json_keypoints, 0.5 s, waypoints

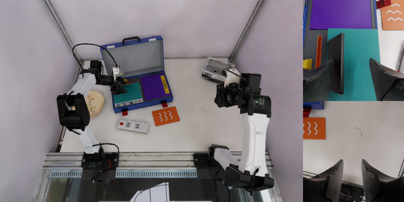R 220 -302 284, 67 19 -72, 26 -97 -1, 30. L 392 181 151, 19 -87 -47, -97 -22 2, 62. Camera -179 -3 962, 50 3 -86, 0 -100 -3
{"right": {"points": [138.9, -324.7, 369.7, 213.1, -278.3, 284.0, 226.0, -326.4, 283.6]}, "left": {"points": [370.0, 285.1, 206.6, 352.4, 172.2, 151.8, 431.9, 190.3, 149.8]}}

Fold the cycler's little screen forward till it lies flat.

{"right": {"points": [138.8, -324.7, 369.7, 213.2, -278.1, 284.1, 226.2, -326.7, 283.7]}, "left": {"points": [349.4, 278.6, 191.3, 332.1, 165.6, 136.5, 411.7, 183.5, 135.1]}}
